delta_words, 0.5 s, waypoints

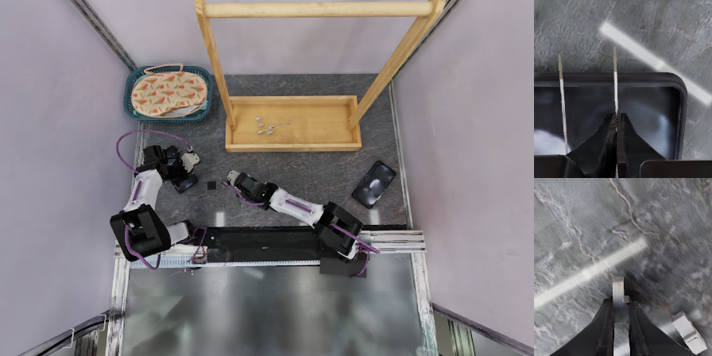R -64 987 147, -43 88 22, 46 0 89, 8. L -327 979 223, 39 88 28, 61 -1 -79, 0. Camera 1004, 0 98 21, 100 0 0

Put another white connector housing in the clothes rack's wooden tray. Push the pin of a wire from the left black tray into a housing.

R up 50 away 10 tipaway 5 ccw 9 tipleft 5 close 8 L right 10 up 50 tipaway 9 ccw 1 tipleft 1 close 1
